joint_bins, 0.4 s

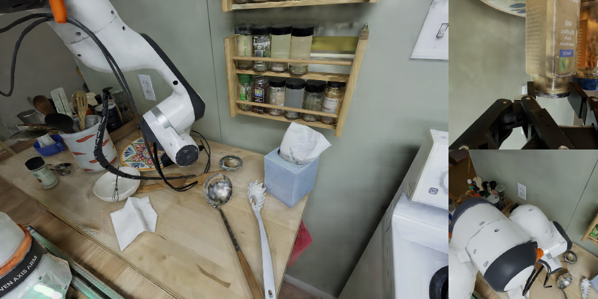R joints -18 24 3 -135 104 106 -162, 563 85 112, 54 82 -17, -84 55 -1, 41. Camera 32 -528 525, 68 43 -59, 48 -87 -8

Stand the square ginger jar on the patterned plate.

128 128 128 128 128 128 128 4
